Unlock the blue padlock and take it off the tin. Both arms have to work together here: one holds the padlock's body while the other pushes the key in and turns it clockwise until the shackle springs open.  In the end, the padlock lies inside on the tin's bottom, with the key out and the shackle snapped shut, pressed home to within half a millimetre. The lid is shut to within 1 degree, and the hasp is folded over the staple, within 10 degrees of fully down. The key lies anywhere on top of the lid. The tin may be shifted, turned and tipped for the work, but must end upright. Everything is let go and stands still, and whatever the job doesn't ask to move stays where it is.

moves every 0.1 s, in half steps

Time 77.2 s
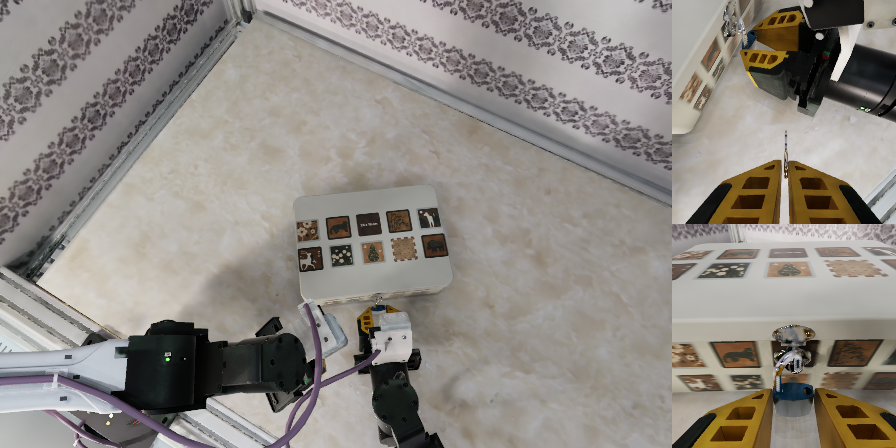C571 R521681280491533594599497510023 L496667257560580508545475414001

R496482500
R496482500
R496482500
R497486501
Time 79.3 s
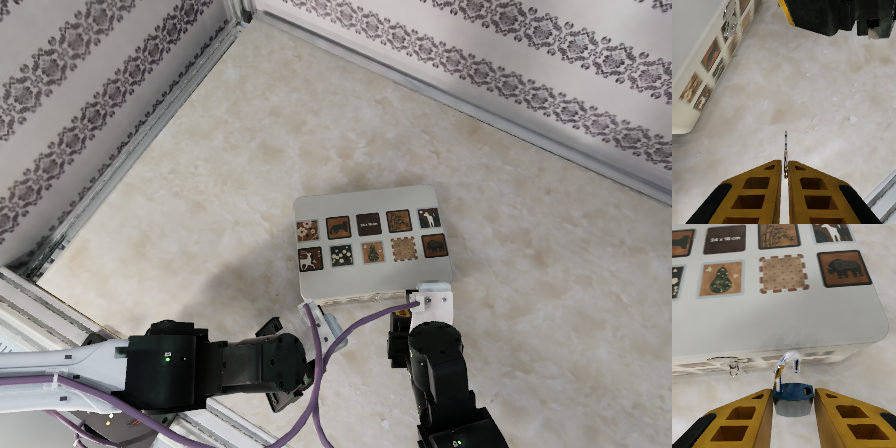C571 R533671278498570572600499504023 L496667257560580508545475414001

R493522503474494500500
R487528509479494499500
R485528509484494499500
R484522511487494501500
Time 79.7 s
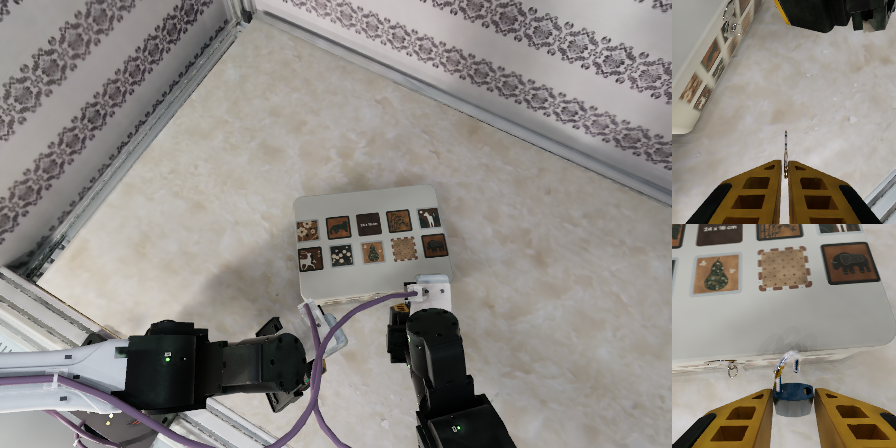C571 R533673278499574567600498504023 L496667257560580508545475414001

R481516512490494501500
R477514514492494502500
R476514516492494502500
R479516515492496502500
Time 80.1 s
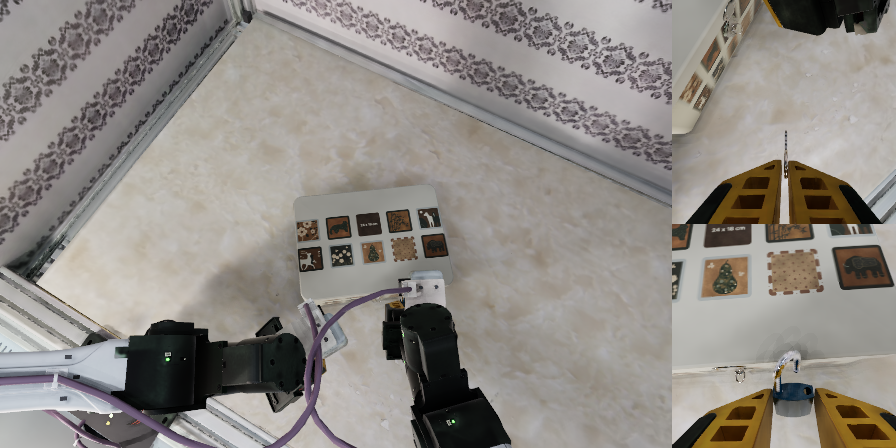C571 R531673280498574567600498505023 L496667257560580508545475414001

R482516514492496502500
R483514515492498502500
R485514517492498502500
R486514519494498501500
